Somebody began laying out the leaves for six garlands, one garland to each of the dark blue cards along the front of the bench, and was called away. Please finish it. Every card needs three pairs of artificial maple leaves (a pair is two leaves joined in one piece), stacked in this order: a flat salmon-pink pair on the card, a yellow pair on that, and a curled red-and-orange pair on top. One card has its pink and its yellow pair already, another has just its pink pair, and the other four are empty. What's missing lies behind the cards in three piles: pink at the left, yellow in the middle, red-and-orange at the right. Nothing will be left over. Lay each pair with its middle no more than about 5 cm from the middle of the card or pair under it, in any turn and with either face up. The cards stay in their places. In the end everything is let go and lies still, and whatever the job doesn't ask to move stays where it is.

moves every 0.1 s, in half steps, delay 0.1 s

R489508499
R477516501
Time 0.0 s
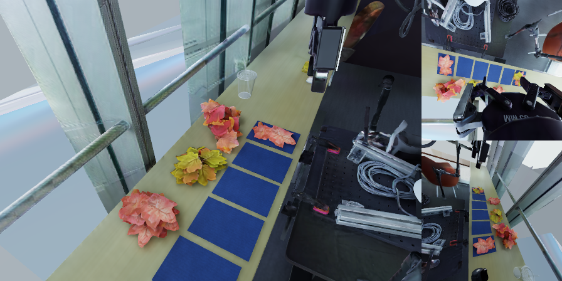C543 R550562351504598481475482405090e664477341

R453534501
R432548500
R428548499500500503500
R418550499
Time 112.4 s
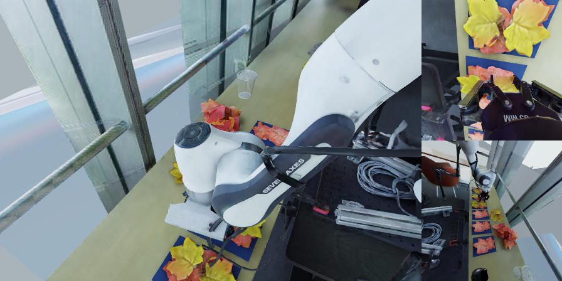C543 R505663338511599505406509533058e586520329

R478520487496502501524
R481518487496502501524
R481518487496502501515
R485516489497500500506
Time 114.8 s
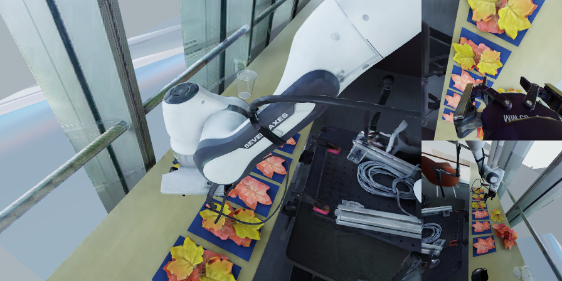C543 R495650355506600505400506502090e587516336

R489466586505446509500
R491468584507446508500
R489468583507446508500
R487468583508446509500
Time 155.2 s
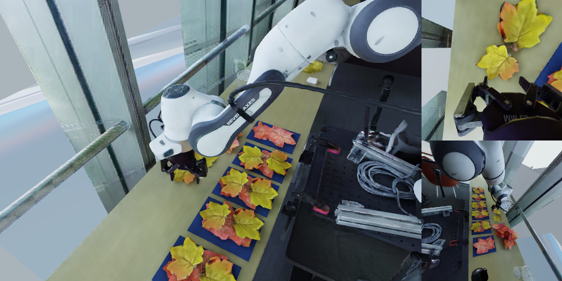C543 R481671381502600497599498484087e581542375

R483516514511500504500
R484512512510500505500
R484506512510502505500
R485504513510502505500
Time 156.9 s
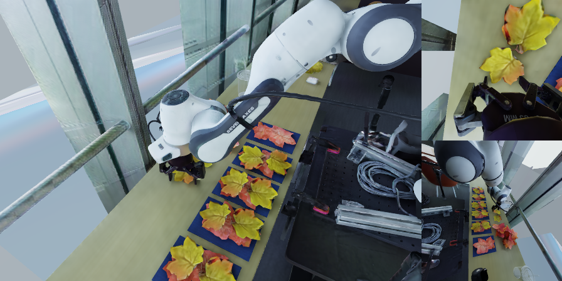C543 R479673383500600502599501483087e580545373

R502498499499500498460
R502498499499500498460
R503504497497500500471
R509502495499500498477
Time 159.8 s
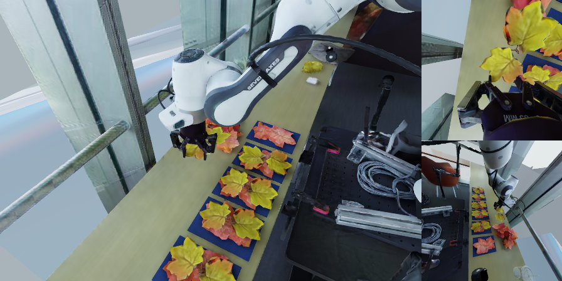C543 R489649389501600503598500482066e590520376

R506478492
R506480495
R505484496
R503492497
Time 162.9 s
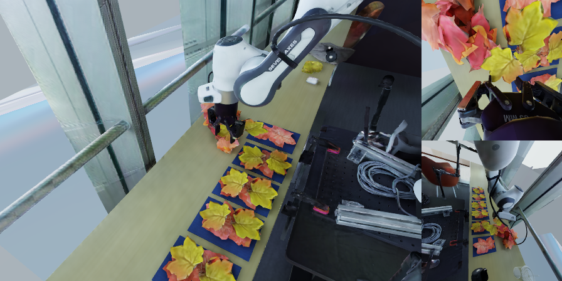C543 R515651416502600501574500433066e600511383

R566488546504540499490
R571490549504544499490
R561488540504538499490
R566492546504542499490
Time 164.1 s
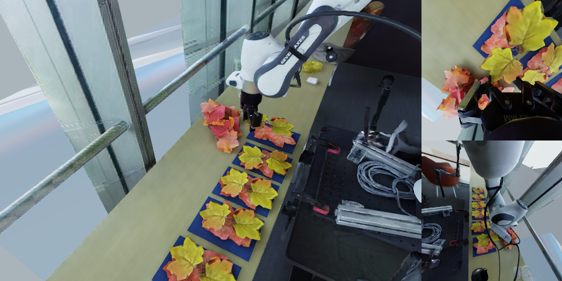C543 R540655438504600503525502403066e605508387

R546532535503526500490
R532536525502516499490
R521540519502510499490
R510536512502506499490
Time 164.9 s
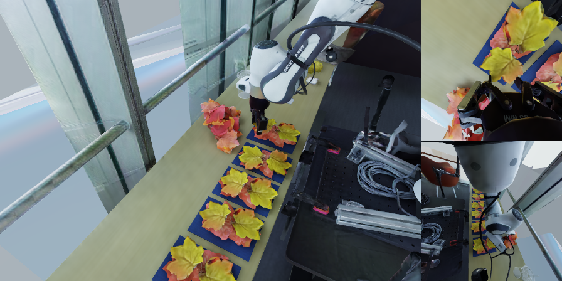C543 R548663443505600503514502401066e605512390

R495516512
R495514512
R495514512
R495510512503504500524
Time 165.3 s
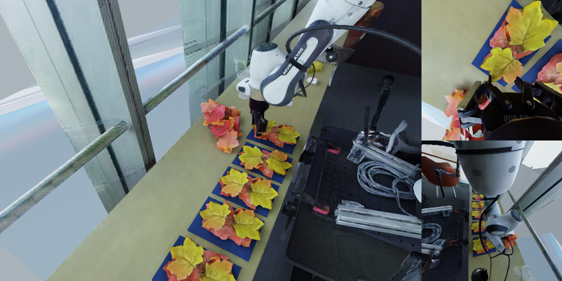C543 R548665443505600503514502401066e604513391

R496508511503504500524
R496506511502504499524
R496504511502504499516
R495502510502504499506
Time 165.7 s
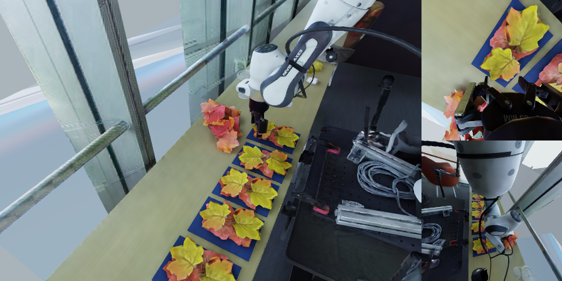C543 R548666443504600503513503401087e604514391

R497502508
R498504507
R500504506
hold
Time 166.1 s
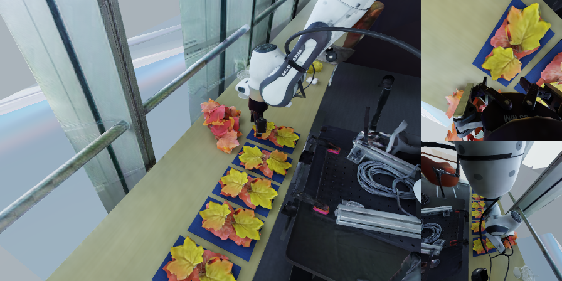C543 R547666444504600504512503401090e604515392

hold
hold
R502496499
R502482496
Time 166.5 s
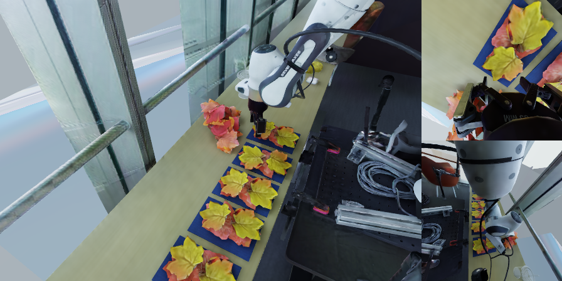C543 R547667444504600504511503401090e603515392

R500470497
R496434495
R493400495502502499500
R469384503503518503500
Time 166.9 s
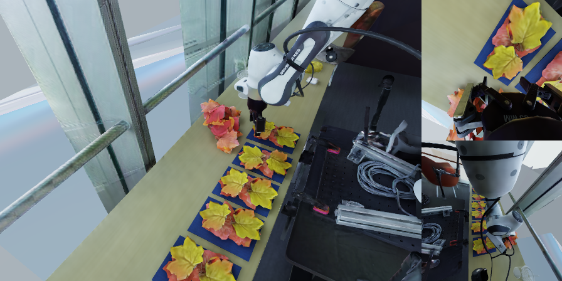C543 R546664445505600504511503401090e604514391

R445380510502532506500
R430394513502544509500
R422410514502550511500
R422424517502554511500
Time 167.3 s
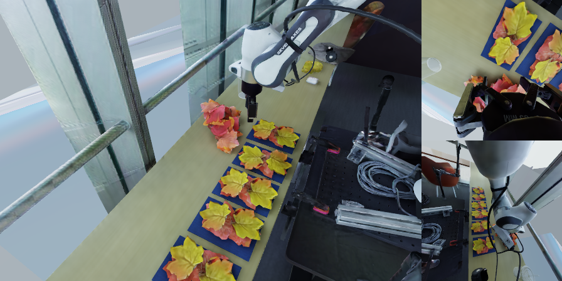C543 R538649448502600506496506400090e606508387

R422430520502556511500
R422432522500556513500
R419432525500556513500
R417434526498556513500
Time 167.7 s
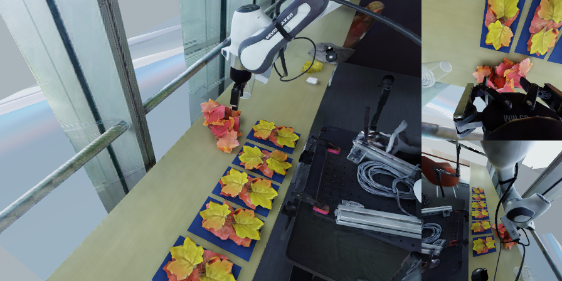C543 R526638451498600508468507405090e604508384

R416438528498556513500
R413444527498554513500
R413448530498554513500
R420456526496544511500
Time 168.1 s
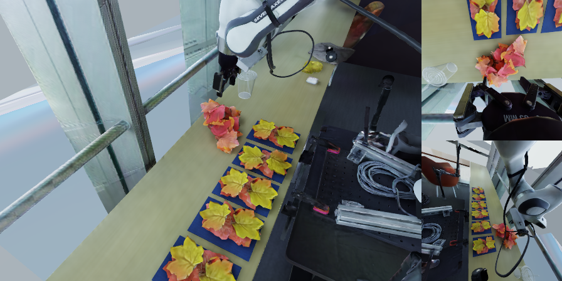C543 R514627455494599509443504418090e601509383

R427462526498536510500
R442474521498524507500
R455482518497516505500
R469494510497508503500
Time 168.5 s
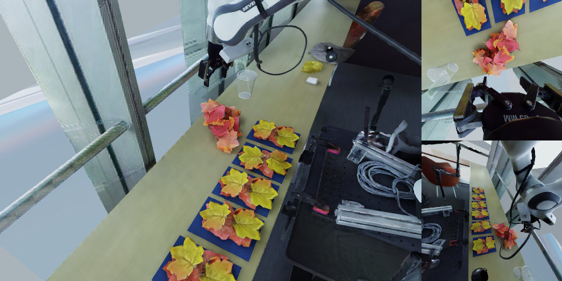C543 R504620458491599510429501429090e598513383

R481500508
R490504503
R494504502
R496504501
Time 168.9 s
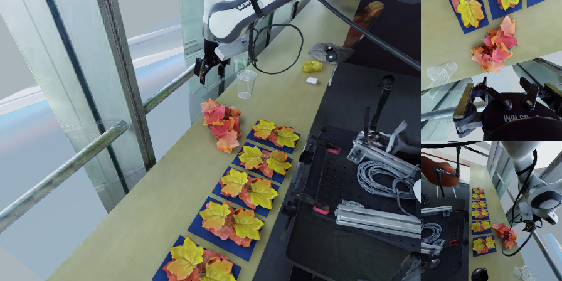C543 R502619459491599511428501431089e597515383

R497502500
hold
hold
hold
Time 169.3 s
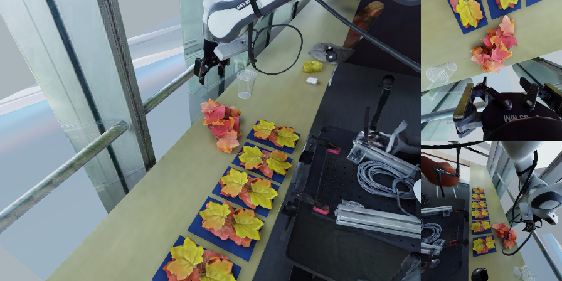C543 R501619459491599510427500432089e597516383

hold
hold
R498512507
R499522514
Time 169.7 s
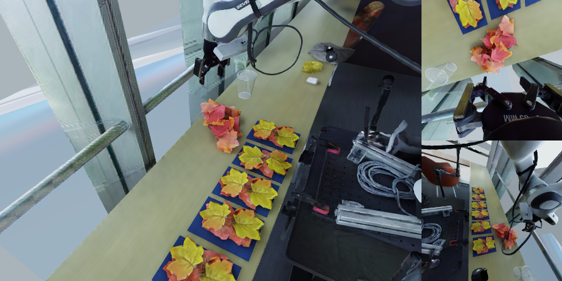C543 R501619459491599510427500432089e596516384

R494546529504498502500
R490568540505500503500
R487568543507500505500
R482576547508500506500
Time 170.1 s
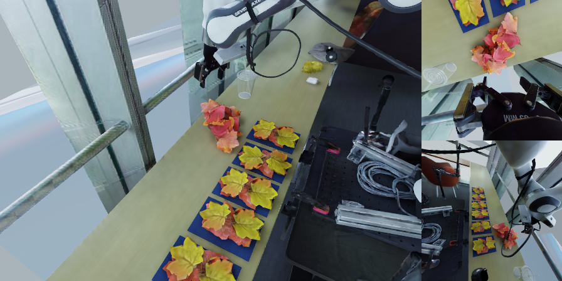C543 R501625461492599510427501432089e595520385

R479580549509498508500
R478582551509498508500
R478586548509498508500
R477584544509500508500
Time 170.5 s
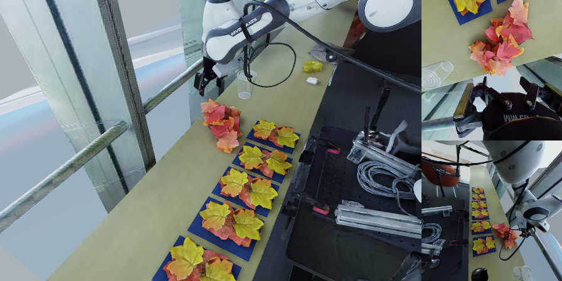C543 R500637466491599513427502432089e592528388

R480562535507500508500
R481554530505500506500
R481544527504500507500
R483532523502500506500
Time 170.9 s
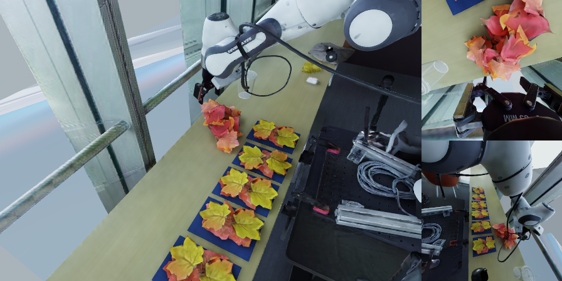C543 R499648469490598516427504431089e590537390

R484530521502500506500
R486528520502500506500
R489524518502502506500
R490522516502502506500
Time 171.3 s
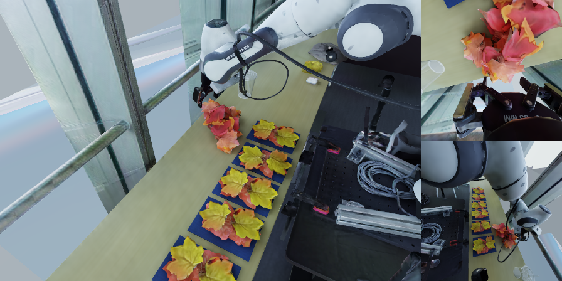C543 R498652471490598516428504431089e589543391

R490520516502502506500
R490518516501502507500
R492518518501502507500
R492518518501502507500
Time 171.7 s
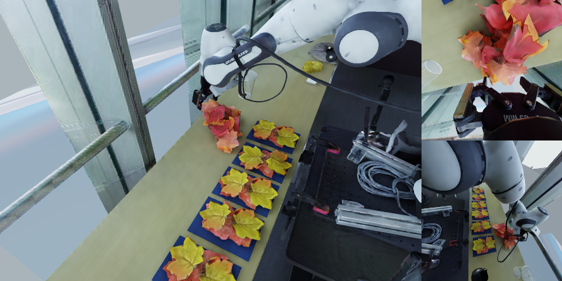C543 R497655471490598516428504431089e589546391

R492512515501502507500
R492508512500502506500
R492502512
R493500511
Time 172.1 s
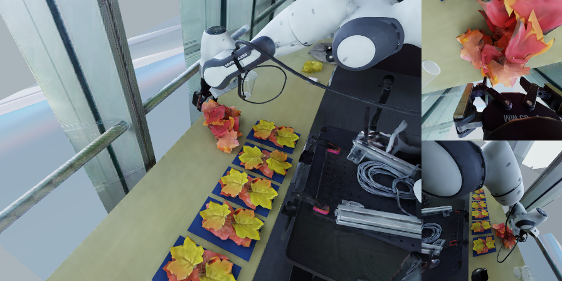C543 R497657472489598517428504431089e589548392

R495500510
R498500507
R497500505
hold
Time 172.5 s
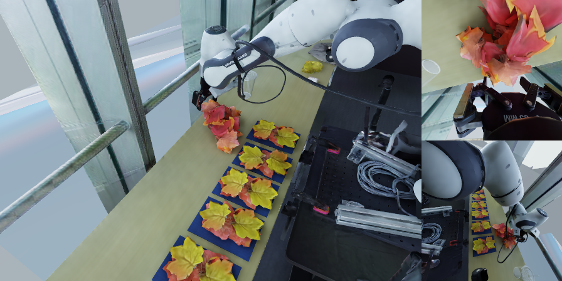C543 R497657473489598517428503431089e589549392

R496500501
hold
hold
hold
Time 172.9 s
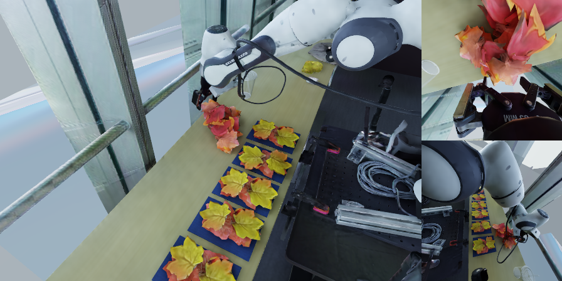C543 R496657473487598516427502432089e589549393

hold
hold
R503500500502500499460
R503500500502500499460
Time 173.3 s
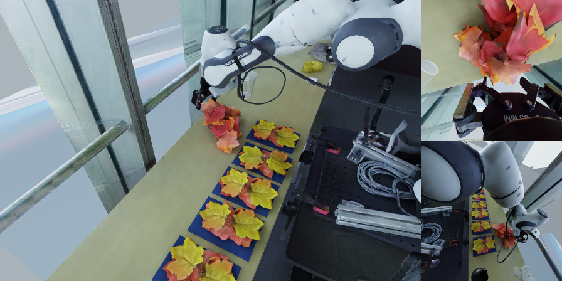C543 R496657473487598516427501432088e589549393

R503500500502500499460
R503500500502500499465
R503500500502500499475
R503500500502500499481
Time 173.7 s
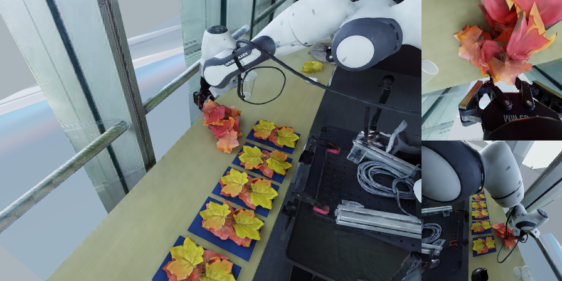C543 R496657473487598516427501432060e589549393

R503500500502500499482
R503500500502500499482
hold
hold
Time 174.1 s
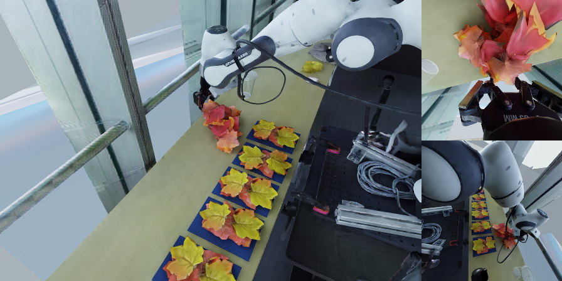C543 R496657473487598516427502431059e589549393

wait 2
R504494499
R504488499
R504468499
R504450499
R505422496
R507400489
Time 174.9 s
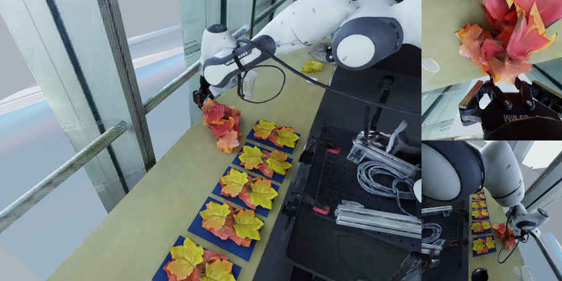C543 R495655474486598517427502431059e589548393

R505396454
R506400418496500495490
R511426414495502494490
R517452428495502494490
